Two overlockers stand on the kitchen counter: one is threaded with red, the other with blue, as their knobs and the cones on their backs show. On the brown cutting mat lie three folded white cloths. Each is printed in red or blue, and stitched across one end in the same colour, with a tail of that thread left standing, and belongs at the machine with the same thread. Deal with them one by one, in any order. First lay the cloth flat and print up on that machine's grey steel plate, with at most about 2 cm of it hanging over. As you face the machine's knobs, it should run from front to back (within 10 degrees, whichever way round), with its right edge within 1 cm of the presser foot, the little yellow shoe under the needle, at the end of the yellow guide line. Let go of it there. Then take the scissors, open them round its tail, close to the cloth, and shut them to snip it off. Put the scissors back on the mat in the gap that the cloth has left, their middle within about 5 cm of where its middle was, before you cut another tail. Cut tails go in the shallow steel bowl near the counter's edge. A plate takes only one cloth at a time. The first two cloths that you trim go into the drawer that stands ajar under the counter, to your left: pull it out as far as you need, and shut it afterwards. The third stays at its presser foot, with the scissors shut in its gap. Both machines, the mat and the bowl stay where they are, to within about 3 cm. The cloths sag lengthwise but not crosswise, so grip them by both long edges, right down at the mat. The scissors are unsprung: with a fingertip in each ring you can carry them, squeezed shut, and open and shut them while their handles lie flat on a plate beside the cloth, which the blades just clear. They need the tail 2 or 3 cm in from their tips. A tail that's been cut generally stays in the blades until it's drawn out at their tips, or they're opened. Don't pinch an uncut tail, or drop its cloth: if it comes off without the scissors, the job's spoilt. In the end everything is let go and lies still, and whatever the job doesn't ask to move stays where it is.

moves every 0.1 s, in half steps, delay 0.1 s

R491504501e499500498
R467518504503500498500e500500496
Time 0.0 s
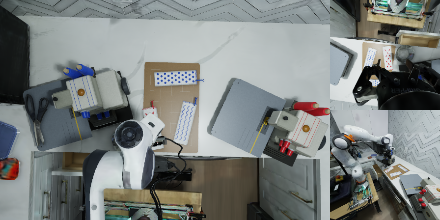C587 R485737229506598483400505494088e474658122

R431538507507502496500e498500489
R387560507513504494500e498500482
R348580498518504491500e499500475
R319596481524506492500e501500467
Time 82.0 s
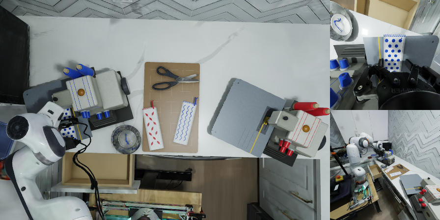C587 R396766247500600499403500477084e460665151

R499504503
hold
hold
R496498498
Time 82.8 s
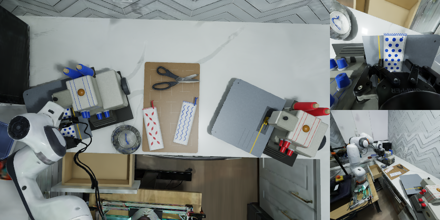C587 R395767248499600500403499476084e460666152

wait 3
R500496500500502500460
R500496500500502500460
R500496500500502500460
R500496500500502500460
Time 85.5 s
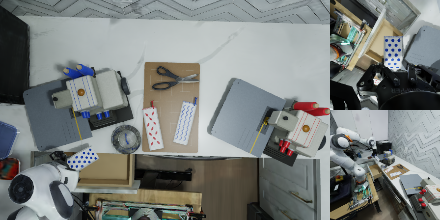C587 R412748206501600498453502588066e476659108

R569636403506586501490
R560648418506572501490
R545654444506552501490
R532656464504536500490
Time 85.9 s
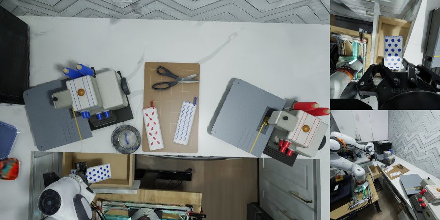C587 R421767193500600499490501600066e478662096

R519654481503524501490
R509652492500516500490
R501646497498510501490
R497642499496508500490
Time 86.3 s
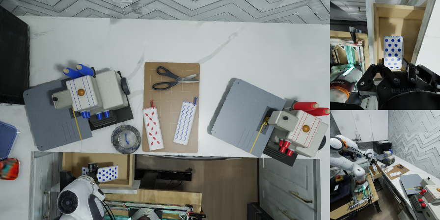C587 R425788189501600502500498600066e475661100

R494632501494508501490
R492624503494508501490
R493618504496506500490
R494614506
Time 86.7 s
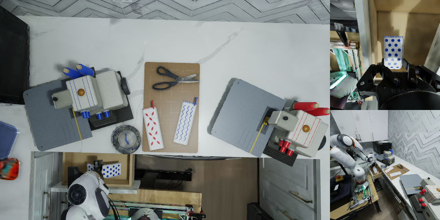C587 R425806189500600502502498600066e468659118

R493614504
R491612501497504502490
R486610500495506503490
R484606501494506506490
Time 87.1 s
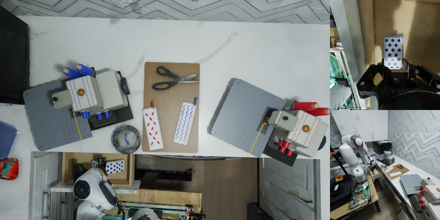C587 R426820190503600503501497600066e463661138

R483596503494508506490
R483588503493506504490
R482572504495506503490
R482556504e441540549
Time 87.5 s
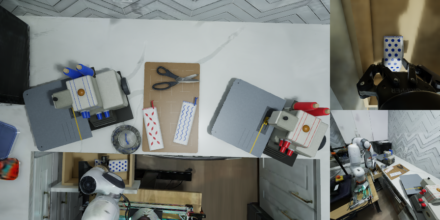C587 R426833190501600501502499600066e461668157

R484536505e453526527
R486520504
R488510503
R494504506
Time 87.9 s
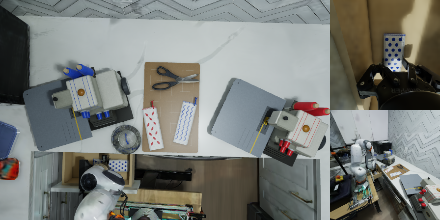C587 R425838190500600500503500600066e456672162

R497504507
R496504505
R497504502
R496504500
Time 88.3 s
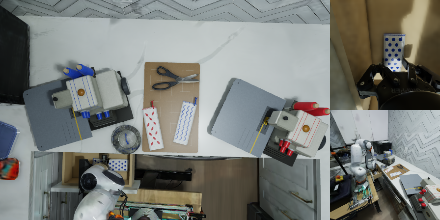C587 R425838190500600500504500600066e455672162

R497504499
hold
hold
hold
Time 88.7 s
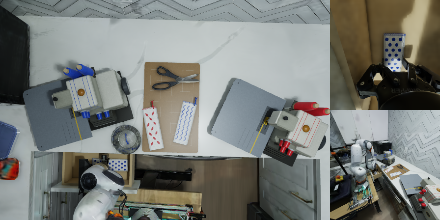C587 R424838190500600500504500600066e455672162

hold
hold
R500498500500500500514
R500498500500500500507
R500478500500500500507
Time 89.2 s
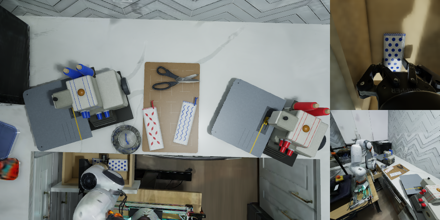C587 R424838190500600500504500600069e455672162

R501458497
R501436494e542454431
R511418491e549442404
R518406487501498494500
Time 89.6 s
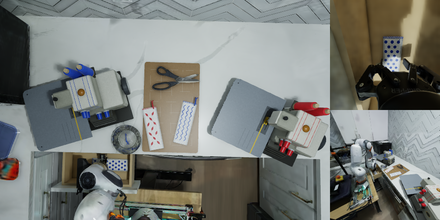C587 R422835191497600500505500600073e457670160

R522398479500498493500
R528394478502498492500
R531394478502498492500
R531388478503498493500
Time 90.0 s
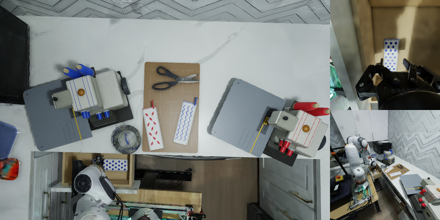C587 R420823190497600499505501600073e462663145

R530384477503498493500
R527366479503498493500
R523352481501498494500
R523334488
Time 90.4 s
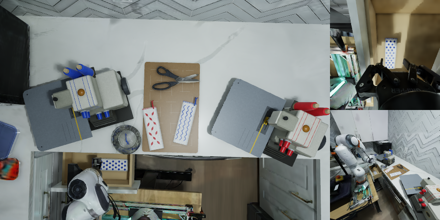C587 R421808189498600499504501600073e467659124

R523322495
R520318506
R519322512
R520346513
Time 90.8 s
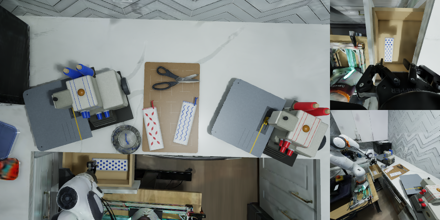C587 R422784190498600500503500600073e476661102

R520370513
R524410509499502494500
R526438508499502491500
R529468505498502489500
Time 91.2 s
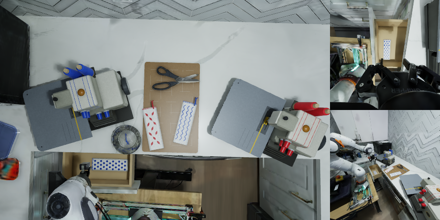C587 R420765192495600501503499600073e480664092

R530484503497502488500
R532492502497502488500
R532494502498502489500
R532494502498502489500
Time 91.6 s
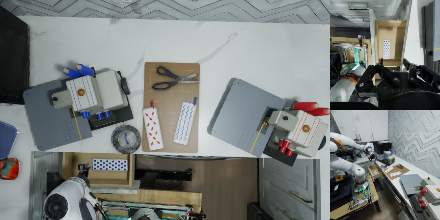C587 R420763193495600501503499600073e481664092

R530494503498502489500
R524494501499502491500
R515496502500504493500
R507496500
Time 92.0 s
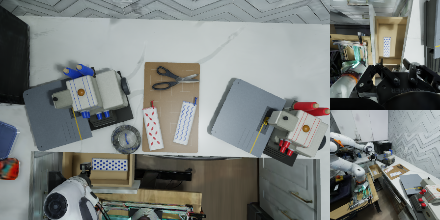C587 R423762193499600500502500600073e480664092

R502498499
hold
hold
hold
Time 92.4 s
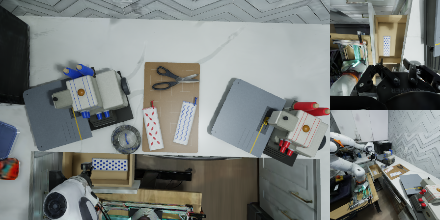C587 R424762193500600500503500600073e480664092

R499498503501502502500e501500502
R503492517499508506500e504496514
R507482538497520511500e508490532
R517474565493532516500e515482554
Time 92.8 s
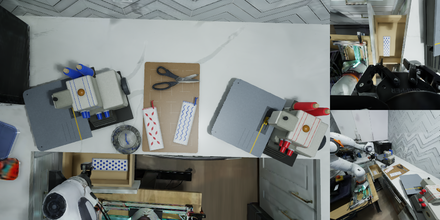C587 R424761194500600500506500600073e480664092

R530470594489546521500e517476581
R549474620484558524500e520470608
R571484642481568523500e521470628
R602498658479578520500e518472642
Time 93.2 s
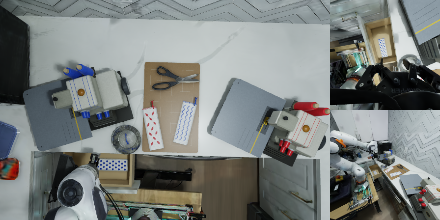C587 R431755206490599500530503595073e483662099

R634512666478586514500e512478648
R668526669479592508500e507486648
R699536661481596500500e501492645
R726540645483596492500e496500637
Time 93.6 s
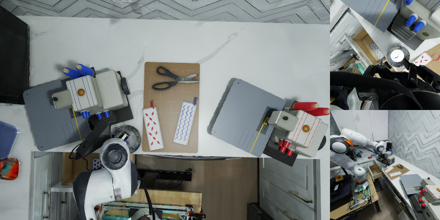C587 R454755228480598498567515572073e486659115

R742538625485596483500e489504627
R747530603489590479500e485508615
R740518579491584475500e479510603
R722506558493574474500e476512590
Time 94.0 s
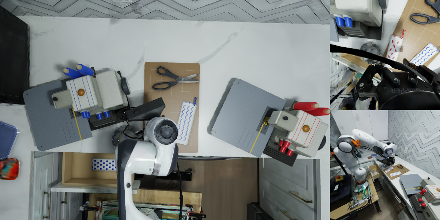C587 R492759244485599499594515531073e486660130

R692498541495562473500e476512576
R652494528497548476500e478510563
R603494521497532480500e482508547
R554498516497518488500e485506533
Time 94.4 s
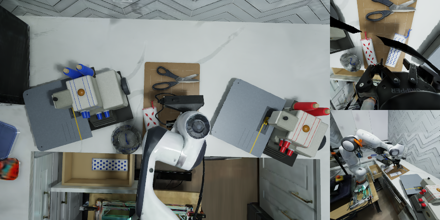C587 R521758249496600501600504499073e485661139

R525502513497510492500
R511504510498504497500
R507506507
R505504504
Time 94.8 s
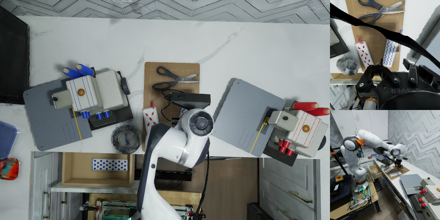C587 R525758250499600500600501493073e483661141

R505504504
R502504503
R500502504
R498502504
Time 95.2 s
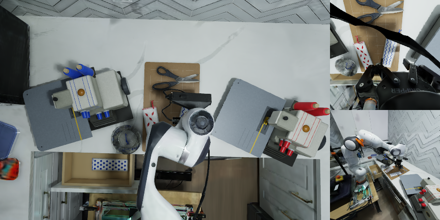C587 R526758250500600499600500493073e483661142

R495500503
R495500503
R496500500
hold
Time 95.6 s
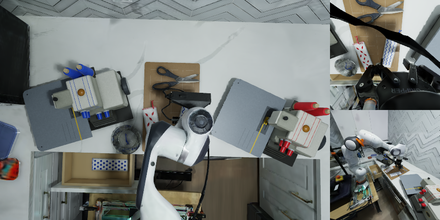C587 R526758250501600499600499493073e483661143

hold
hold
hold
hold
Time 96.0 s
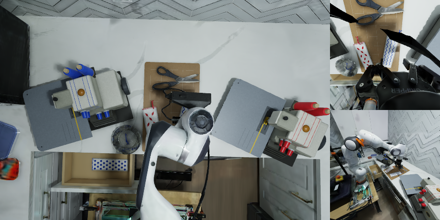C587 R526758250500600499600500492073e483661143

R499520498500502500515
R499540498500506500515
R499576498500514500512
R500608500501520497500
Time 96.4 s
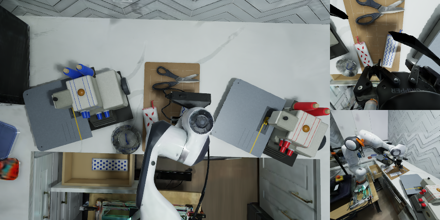C587 R525760250499600499600501491087e482662144

R504622502502524496500
R507626503501526494500
R509608504501524494500
R511590503503520493500
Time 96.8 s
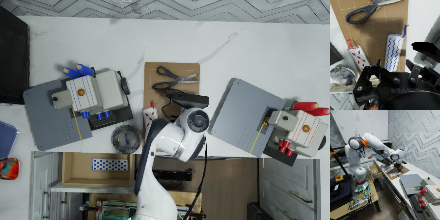C587 R524775250498600498598502483088e478664150

R511566503504516495500
R508548502504510495500e469516533
R507536503503508498500e469514526
R507530503503504498500
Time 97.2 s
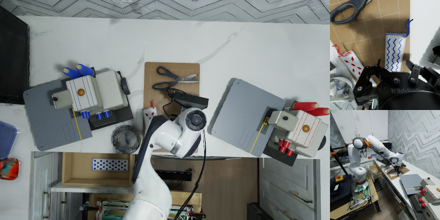C587 R525785250499600498597501476088e474666157

R507524503
R508518502
R510512501504500495500
R508508502504500495500
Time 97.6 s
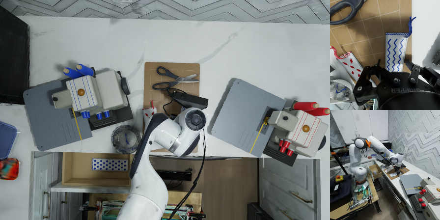C587 R524787250498600498597501475088e472667159

R508508502
R506508499
R502508496
R500506496
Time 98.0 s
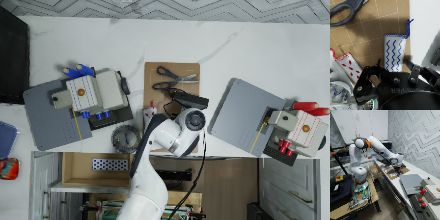C587 R525787251500600499597500475088e472668159

R498504497
hold
hold
hold
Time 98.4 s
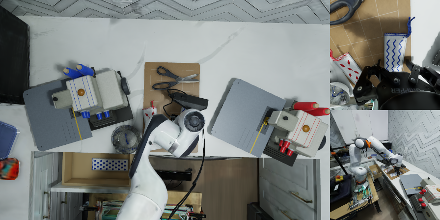C587 R525788250501600500597499475088e471668159

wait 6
R500496500500500500460
R500496500500500500460
R500496500500500500460
R500496500500500500460e483504506
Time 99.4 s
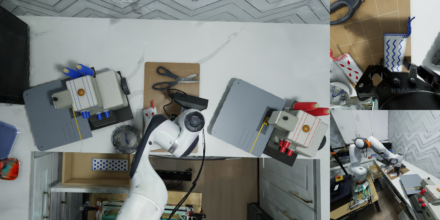C587 R525788250501600500597499475070e471668159

R499498498498500501460e476506510
R496502498498500501460
R497484499498494501460
R499464498498488501490
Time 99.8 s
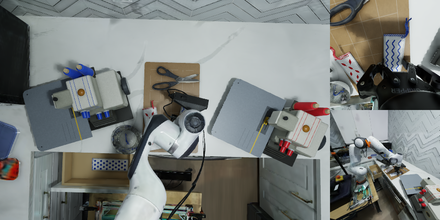C587 R525787250501600501597499475065e470667158

R500424500498476501490e502484466
R502388499498466501490e524472443
R484362493499454503490
R464352484500444504490
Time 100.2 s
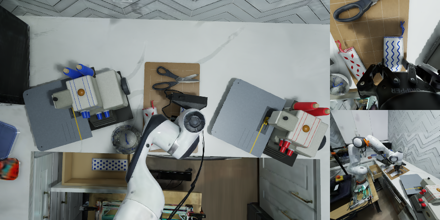C587 R526778250503600499599497487065e471666154

R425366466501432509490
R393382453502426515490e709490325
R369382447507420519490e679506330
R361376443510418520490
